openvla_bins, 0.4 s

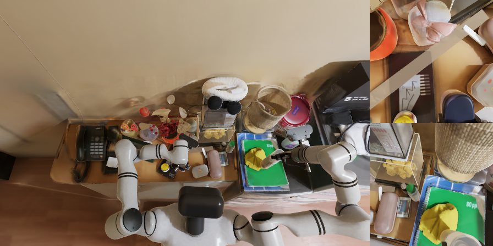R 410 141 896, -7 16 98, 97 -22 11, 46. L -14 230 1082, 1 40 92, 86 47 -21, 44. Camera 1190, 0 -42 -91

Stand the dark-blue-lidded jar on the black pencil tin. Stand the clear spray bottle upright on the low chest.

171 118 135 128 142 157 140 115 118 132 129 152 178 131
